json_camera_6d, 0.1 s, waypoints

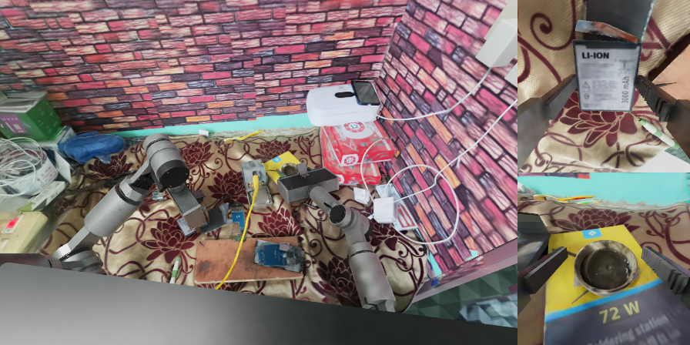R 109 -14 845, -26 -37 89, 96 -23 18, 81. L -194 139 714, -1 62 79, 60 64 -49, 63. Base. Head 7 52. Camera 687, 0 -62 -79
{"right": {"position": [0.109, -0.014, 0.845], "rotation": [-0.139, -0.901, -0.410, 0.957, -0.229, 0.180], "gripper": 0.081}, "left": {"position": [-0.194, 0.139, 0.714], "rotation": [0.802, -0.467, 0.371, 0.597, 0.635, -0.491], "gripper": 0.063}, "base": [0.000, 0.000, 0.000], "head": [0.119, 0.901]}

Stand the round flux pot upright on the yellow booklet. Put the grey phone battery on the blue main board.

{"right": {"position": [0.109, -0.011, 0.847], "rotation": [-0.145, -0.904, -0.402, 0.956, -0.232, 0.177], "gripper": 0.081}, "left": {"position": [-0.177, 0.139, 0.673], "rotation": [0.794, -0.487, 0.363, 0.608, 0.624, -0.491], "gripper": 0.044}, "base": [0.000, 0.000, 0.000], "head": [0.119, 0.895]}
